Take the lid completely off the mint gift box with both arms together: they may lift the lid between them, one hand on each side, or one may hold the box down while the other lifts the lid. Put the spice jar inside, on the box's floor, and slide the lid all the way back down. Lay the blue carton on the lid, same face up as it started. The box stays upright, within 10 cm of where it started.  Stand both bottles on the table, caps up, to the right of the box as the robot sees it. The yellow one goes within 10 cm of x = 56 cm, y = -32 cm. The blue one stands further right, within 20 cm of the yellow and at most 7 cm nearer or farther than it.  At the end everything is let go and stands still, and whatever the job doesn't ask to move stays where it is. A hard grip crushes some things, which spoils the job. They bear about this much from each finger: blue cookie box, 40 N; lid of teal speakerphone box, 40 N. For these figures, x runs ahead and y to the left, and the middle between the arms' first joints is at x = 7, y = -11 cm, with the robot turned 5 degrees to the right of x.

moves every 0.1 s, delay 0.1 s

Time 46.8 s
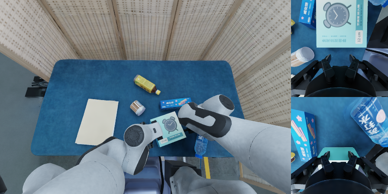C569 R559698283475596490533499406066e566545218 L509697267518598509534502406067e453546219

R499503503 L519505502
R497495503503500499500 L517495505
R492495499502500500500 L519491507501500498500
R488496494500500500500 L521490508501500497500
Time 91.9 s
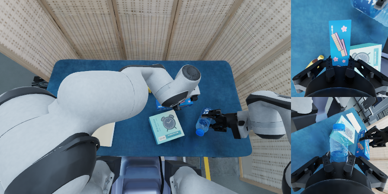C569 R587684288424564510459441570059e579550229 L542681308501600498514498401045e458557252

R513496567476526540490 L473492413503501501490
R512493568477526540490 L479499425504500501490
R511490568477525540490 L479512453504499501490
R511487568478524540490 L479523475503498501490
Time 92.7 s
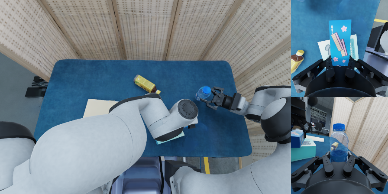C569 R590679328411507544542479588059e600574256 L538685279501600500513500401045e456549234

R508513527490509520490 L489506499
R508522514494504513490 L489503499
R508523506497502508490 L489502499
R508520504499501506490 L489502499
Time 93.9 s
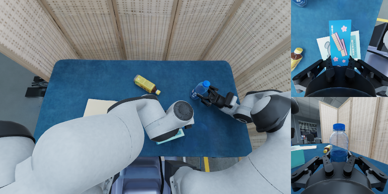C569 R591689337416494554554498584059e607587263 L534687280500600501514501401045e456549234

R504501501
R503501501
R503501501
R503501500
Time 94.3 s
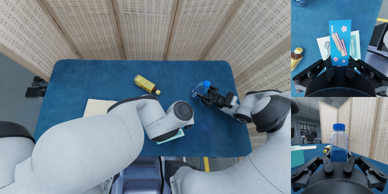C569 R592689337416494554554498584059e607588263 L534687279500600501514501401045e456549234

R502501500
hold
hold
hold
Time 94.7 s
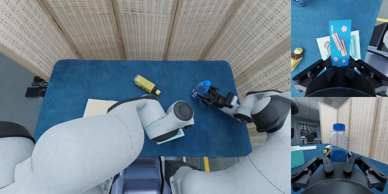C569 R592689337416493554554499584059e608588263 L535687279500600501514501401045e456549234

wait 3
R500501500500500500526 L501500501500500500540
R500501500500500500526 L501500501500500500540
R500501500500500500526 L501500501500500500540
R500499500500500500519 L501500501500500500532
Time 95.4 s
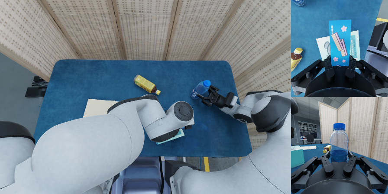C569 R592690337416494554554499584070e608589263 L535687279500600501514501401058e456549234

R499497500501500500511 L501500501500500500523
R499495501 L501500501500500500514
R499495501 L501500501500500500505
R498495500
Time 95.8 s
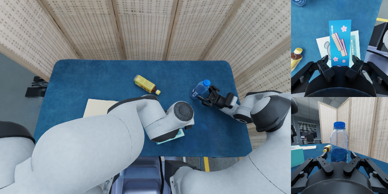C569 R593691337416494554554499584085e608589263 L535687279500600501514501401085e456549234

R498496500
R498496499
R498496499
R498496499
R498497499
R498498499
R507495493 L500491500
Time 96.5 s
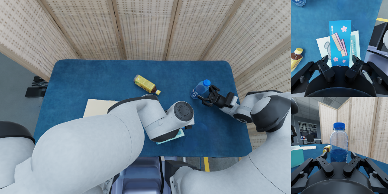C569 R593690338416493554554499584085e608589263 L535687279500600501513501401085e456549234

R515492488 L500481500
R530487478 L498465504500501501500
R542483469 L496450508500503502500
R541484468 L490450528502510505500
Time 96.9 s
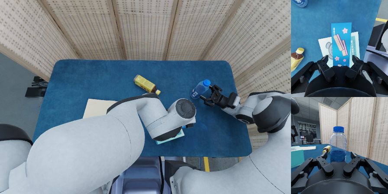C569 R597687336417492555555498583085e609588262 L535683280499600500513500401085e455549233

R535486472 L484456547503516508500
R520492481497497500500 L479471566503521511500
R507498489497496500500 L476486579503524514500
R499501494497496500500 L477502584501526515500
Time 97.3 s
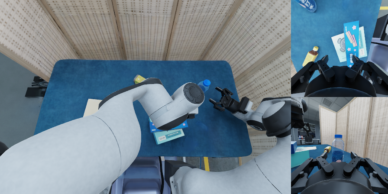C569 R607683329418492557557496582085e612586257 L531671292492600505501505400085e454547228

R497503496497496500500 L482515584499527515500
R498503496497496500500 L487529582498528515500
R498503496497496500500e496503506 L490538580498528515500
R500502497497497500500e496503506 L491544577498527515500
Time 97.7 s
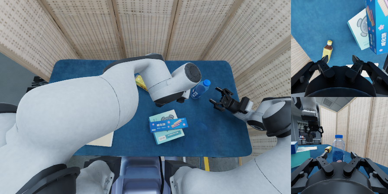C569 R607683329417492556556497583085e612586257 L520671322475596515471508405085e454553246

R501502498498498500500 L492547574499527515500
R501502499 L494549559499521511500
R501502499 L494550545499516508500
R502502499 L498542527498510504500
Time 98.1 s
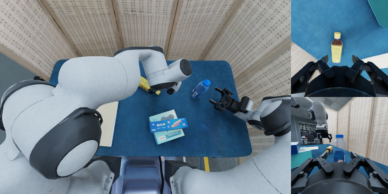C569 R606683328416494554554499584085e611586258 L513685343466591523450502414085e457564263

R501502499 L502533516499507501500
R501502500 L508518508499505500500
R500503500 L510506504500504499500
R500502501 L512498502501504499500
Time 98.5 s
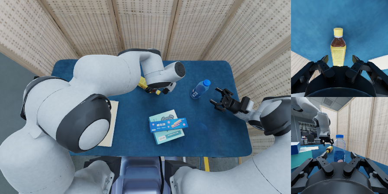C569 R607683328416494554554499584085e611586258 L510696348463590522446499416085e458571271

R500502501 L512496501501504499500
L510496501500504499500
L509497500500503499500
L507498500500503499500
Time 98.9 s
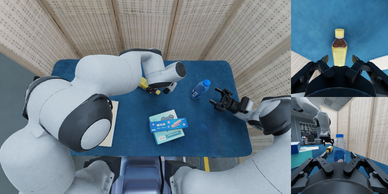C569 R607683328416493554554499584085e611586259 L511696349464590523445499417085e459571271

L505499499
L502499498
L500499498
L499498498
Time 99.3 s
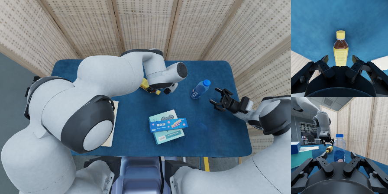C569 R607683328416493554554499584085e611586259 L513696349465590525443500418085e460571270

L498498498
L499498498
L499498497
L499499497
L499499497
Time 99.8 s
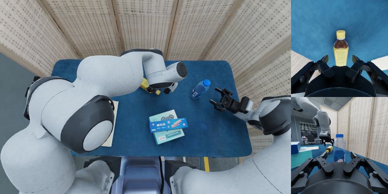C569 R607683328416493554554499584085e611586259 L513695349465590524443500418085e460571270

L499500498
L499500498
L498501498
L498501498
L499500498
hold
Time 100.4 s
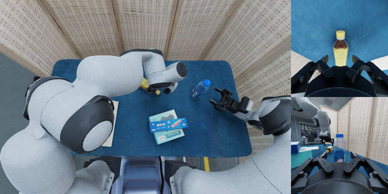C569 R607683328416493554554499584085e611586259 L513696349465591524443500418085e460571270

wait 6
L497507501
L493513503500499500500
L490522505
L489530508
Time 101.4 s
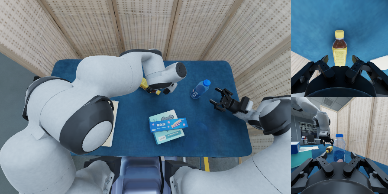C569 R607683328416493554554499584085e611586259 L511696349465590524443499418085e460571270

L491536510
L492539511
L495537512
L497532512
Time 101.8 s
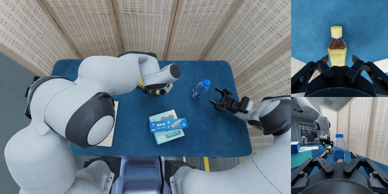C569 R607683328416493554554499584085e611586259 L507704349465591522444498417085e460573272

L501522511
L505514511503500500500
L506509511503500500460
L506508511503500501460
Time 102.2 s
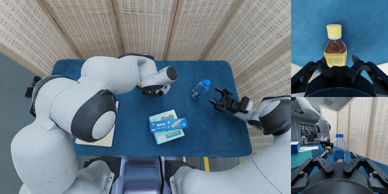C569 R607683328416493554554499584085e611586259 L505709350465591521444498417083e460576275

L505508510503500501460
L503509508502500501460
L502510505501500501460
L501510504501499501460
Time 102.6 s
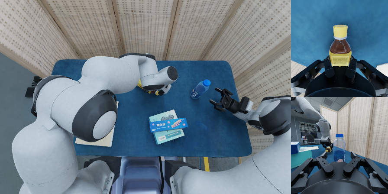C569 R607683328416493554554499584085e611586259 L506708351466591523443500418057e460576275

L501510504501499501460
L501510504501499501460
L501510504
L501510504
L501510504
L501510504
L501510504
L501510504
L501510504
L501510504
L501510504
L501510504
L501510504
L501510504
L501499504
L501487504
L506466502498500498490
L510444500496500495490
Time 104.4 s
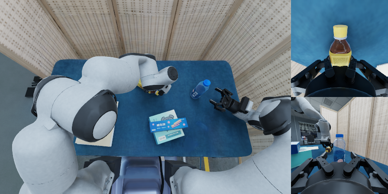C569 R607683328416493554554499584085e611586259 L506708351466591523444500417056e460576274

L525437495488501485490
L535436491483502477490
L542444487479502470490
L546455486476503466490
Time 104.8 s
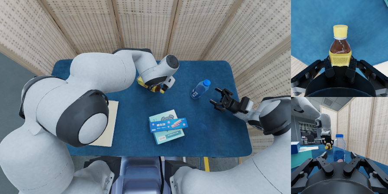C569 R607683328416493554554499584085e611586259 L515697349481598511444498417056e455572273

L551463485475503464490
L555467485475503462490
L559469486474503461490
L562469486473503460490
